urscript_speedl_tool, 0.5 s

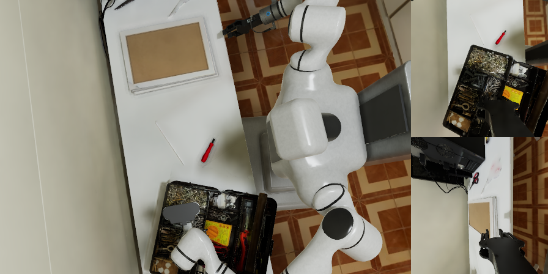R 86 1211 580, -83 53 -18, 52 85 11, 37. L -36 1142 -133, 0 100 0, 99 0 17, 21. Camera 1301, 0 99 15, 100 0 0

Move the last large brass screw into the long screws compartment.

speedl(in_tool([0.000, 0.000, 0.000, 0.00, 0.00, 0.00]), a=5) # right
rq_move(102) # right
speedl(in_tool([0.040, -0.010, -0.036, -0.02, -0.05, -0.54]), a=5) # left
rq_move(174) # left
